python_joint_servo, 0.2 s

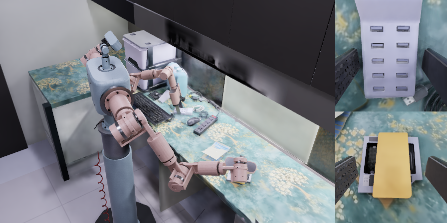R joints -65 68 131 -78 41 108 -79, 561 -482 89, 43 47 -77, 74 -67 1, 81. L joints -122 -84 133 -91 -24 95 -12, 533 252 22, 21 -14 -97, -56 -83 1, 73. Camera -258 -1453 1292, 31 76 -56, 93 -38 0
right.servo_j([-1.127, 1.188, 2.282, -1.361, 0.717, 1.885, -1.385])
right.gripper.move(0.081)
left.servo_j([-2.128, -1.460, 2.326, -1.584, -0.427, 1.659, -0.216])
left.gripper.move(0.073)

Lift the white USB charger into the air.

right.servo_j([-1.137, 1.192, 2.283, -1.367, 0.713, 1.882, -1.380])
right.gripper.move(0.082)
left.servo_j([-2.126, -1.458, 2.331, -1.587, -0.422, 1.660, -0.210])
left.gripper.move(0.045)
